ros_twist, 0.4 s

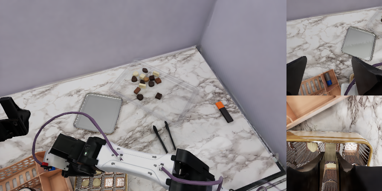R 307 148 56, 11 47 -87, 96 -29 -4, 19. L 434 252 336, 89 -18 -42, -19 -98 1, 87. Camera 122 -9 765, 50 -18 -85, -33 -94 0

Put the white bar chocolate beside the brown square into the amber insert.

right_twist: {linear: {x: 0.000, y: -0.001, z: 0.002}, angular: {x: 0.01, y: 0.00, z: 0.00}}
right_gripper: {position: 0.008}
left_twist: {linear: {x: 0.000, y: 0.000, z: 0.000}, angular: {x: 0.00, y: 0.00, z: 0.00}}
left_gripper: {position: 0.087}
